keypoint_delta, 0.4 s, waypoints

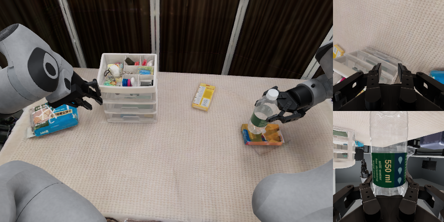R 335 605 496, -93 12 -35, 36 8 -93, 57. L -247 595 520, 34 92 18, -90 37 -24, 34. Camera 793, 0 77 63, 100 0 0

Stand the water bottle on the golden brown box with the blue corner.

R527542511510478488474465557 L500500500500500500500500500
